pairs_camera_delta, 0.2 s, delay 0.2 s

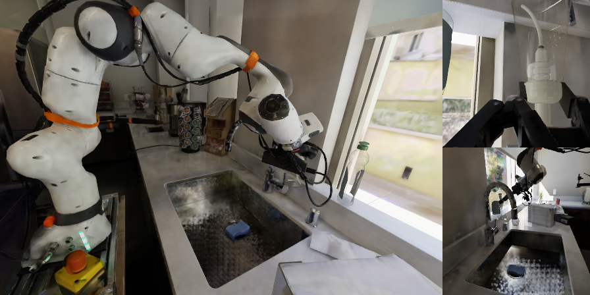R 301 30 669, 53 37 77, -73 -27 63, 40. Camera 490, 5 -94 -33

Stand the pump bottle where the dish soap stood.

position x=+11 y=+95 z=+39 rotation rx=+1.1 ry=-8.3 rz=-4.3 grip=-40
